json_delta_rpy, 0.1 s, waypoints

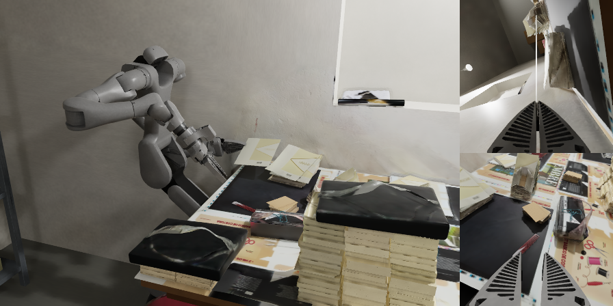R 406 -233 145, 62 16 -77, 31 -95 6, 41. L 336 245 115, 98 15 16, 10 33 -94, 1. Camera 958 -1667 806, -32 88 -34, 94 34 0

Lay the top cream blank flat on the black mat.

{"right": {"position": {"x": 3.2, "y": 1.7, "z": 0.8}, "rotation": {"roll": -0.5, "pitch": 0.9, "yaw": 1.0}, "grip": 0.36}, "left": {"position": {"x": -9.8, "y": 0.5, "z": -3.9}, "rotation": {"roll": -0.3, "pitch": -0.2, "yaw": 0.9}, "grip": 0.00}}
